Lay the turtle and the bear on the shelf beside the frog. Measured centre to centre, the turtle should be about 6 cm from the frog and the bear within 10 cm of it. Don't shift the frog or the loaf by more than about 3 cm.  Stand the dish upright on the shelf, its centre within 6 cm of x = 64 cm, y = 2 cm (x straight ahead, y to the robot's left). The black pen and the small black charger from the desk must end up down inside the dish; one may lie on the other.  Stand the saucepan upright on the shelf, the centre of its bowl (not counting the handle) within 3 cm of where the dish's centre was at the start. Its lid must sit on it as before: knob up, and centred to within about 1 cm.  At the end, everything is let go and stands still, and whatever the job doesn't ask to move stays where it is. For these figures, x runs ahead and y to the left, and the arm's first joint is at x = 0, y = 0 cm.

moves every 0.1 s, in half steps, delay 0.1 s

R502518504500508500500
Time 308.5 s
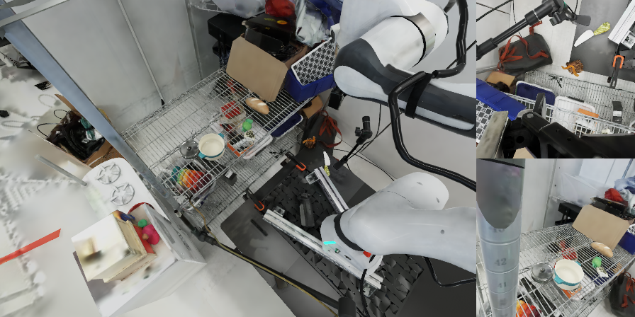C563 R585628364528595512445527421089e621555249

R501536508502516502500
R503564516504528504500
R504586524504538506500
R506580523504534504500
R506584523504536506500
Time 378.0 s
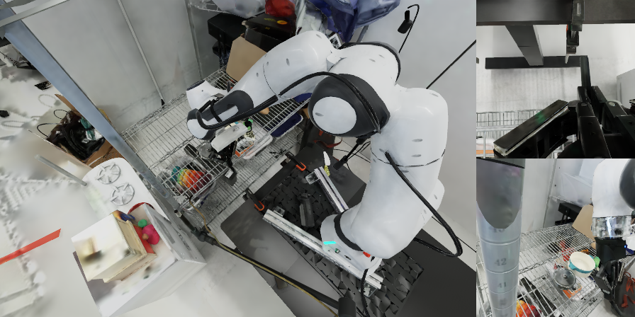C563 R496704347528588462426495433010e558572321

R485506577504500506491
R482506587504498506491
R485508571
R485510575502498506491
R482512581502498506491
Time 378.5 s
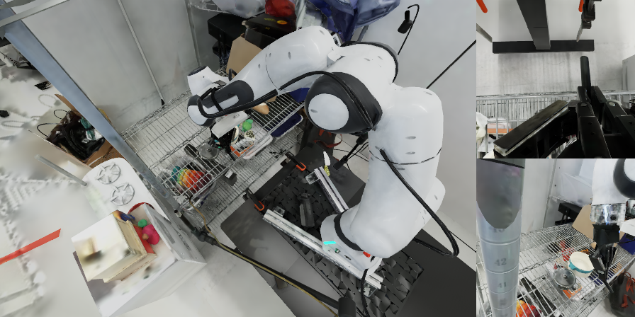C563 R495702361525591467426496433010e559575324

R482512591503498508491
R485512573502500506491
R485514577502500506491
R482516581504500506491
R479516593504498506491
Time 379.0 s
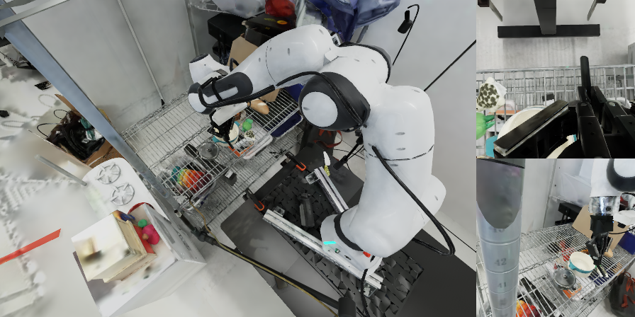C563 R493701375522593471427496432010e558579327

R483518575502498506491
R485522577504498506491
R484524583503498508491
R481526593505498508491
R482552585505500508491
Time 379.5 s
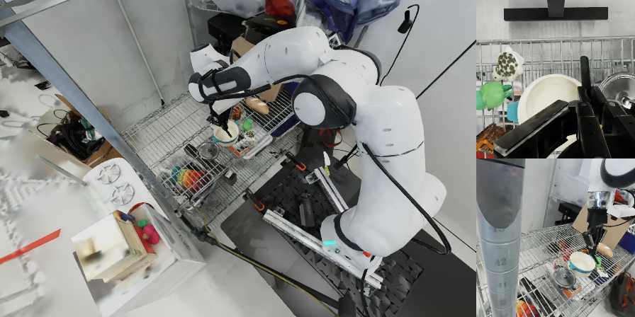C563 R490701390519595476427497431010e556585332

R485578573503500508491
R487578547
R486596531502498506491
R486600521504498506491
R487592515504498506491
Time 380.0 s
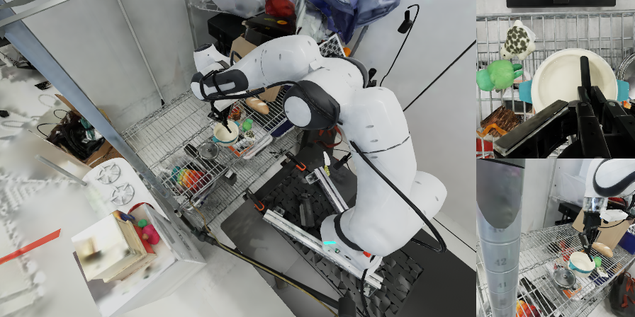C563 R490711398518596478428497431010e554593336

R489586511504500506491
R491576509504500506491
R491568509504500506491
R491560509502500506491
R491548507
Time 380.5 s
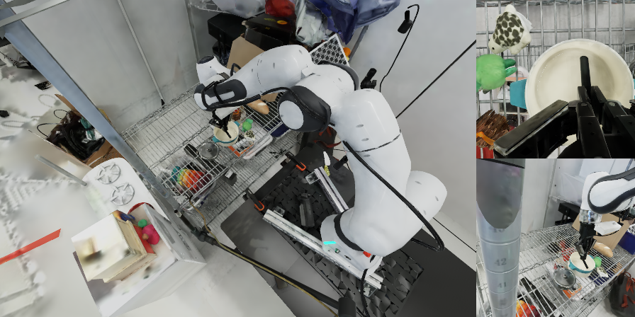C563 R489722398516596478428497431010e553598338

R491544509
R493542510
R493542510
R493542508
R493542508
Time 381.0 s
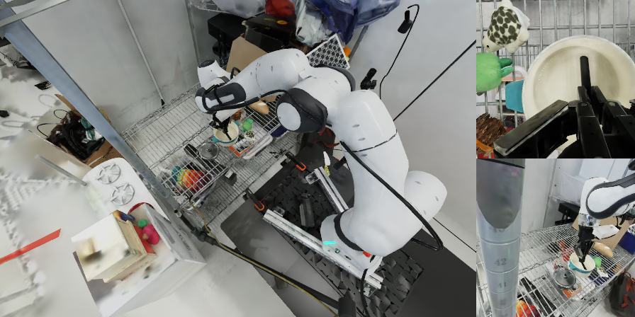C563 R489725399516596478428497431010e553601339

R493540508
R493536508
R493532508
R493528508
R493526508
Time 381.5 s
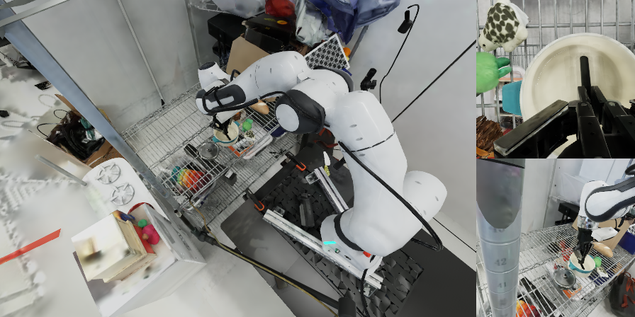C563 R489728399516596478428496431010e552603339

R496522506502500502514
R498516504502500502512
R498508502502500500512
hold
hold
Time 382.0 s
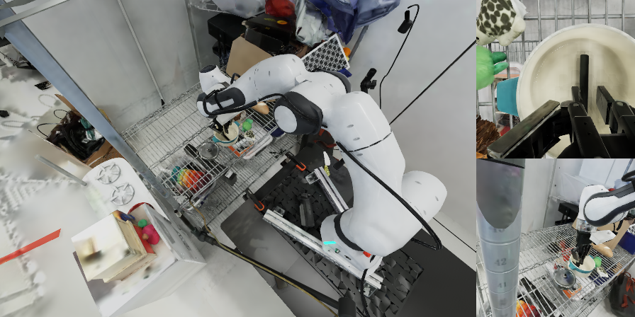C563 R489731400515597479428496431022e552605340

R500496498
R500496498
R502498496
R502498496
R502498498
R502498498
R504498498
R502498498
R502498498
R502498498
R502498498
R502498498
R502498496
R502498496
R502498496
R502498498
R502498498
R504498498
R502498498
R502472498496502500500
R502446496496504500500
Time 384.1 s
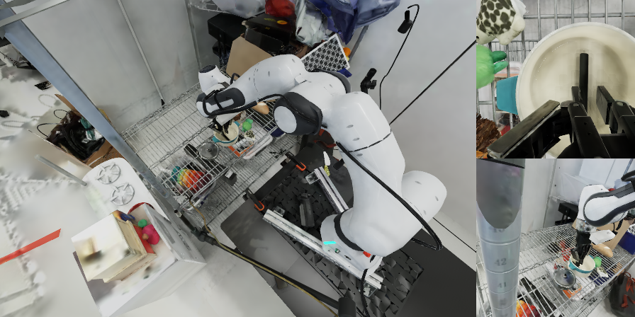C563 R488731400515597480428497431022e552603339

R507404484492508497500
R514372473490512497500
R524382448486514497508
R531406424484516499508
R539434408482518499506
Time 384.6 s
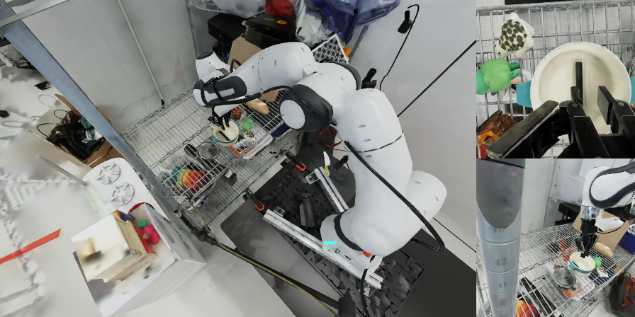C563 R491713397518596477424498435030e554594336

R532464422486514501500
R532480418486512501507
R532490412488512503507
R535494404488514503505
R523494423490512505500
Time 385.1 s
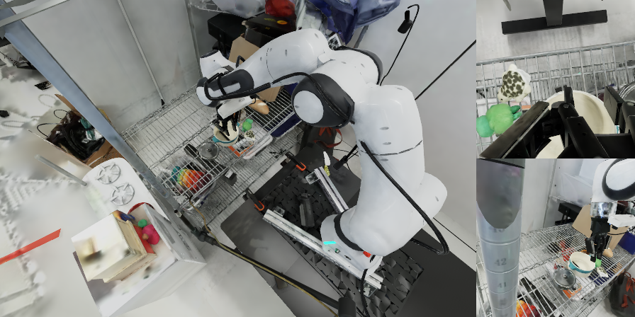C563 R499708383521593469420498440037e559583332

R521494423492512505507
R520492421491512507507
R522494411491514507507
R515494429493512508500
R517494427495512508507
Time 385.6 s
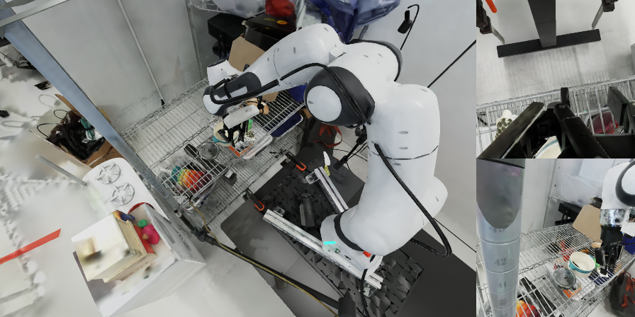C563 R507708368521590463417497445044e562575327

R515492423496512506507
R518492413494514506505
R511492431495512508500
R511492431495512508506
R511492429495514508506
